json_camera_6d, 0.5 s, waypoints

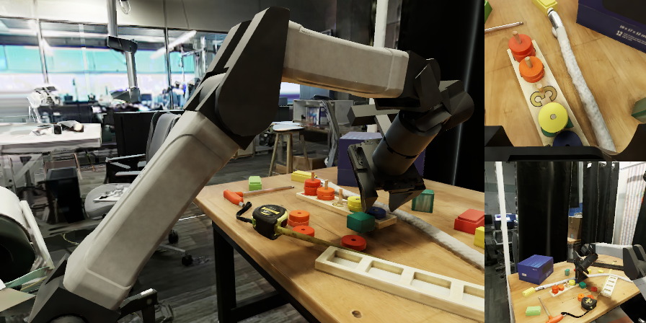R 248 84 573, -1 54 84, 99 -10 7, 49. Camera 234, -2 -98 -20
{"arm": {"position": [0.248, 0.084, 0.573], "rotation": [-0.122, -0.833, 0.539, 0.992, -0.098, 0.074], "gripper": 0.049}}

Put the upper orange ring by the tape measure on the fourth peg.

{"arm": {"position": [0.210, 0.040, 0.568], "rotation": [0.045, -0.791, 0.610, 0.983, -0.073, -0.168], "gripper": 0.049}}
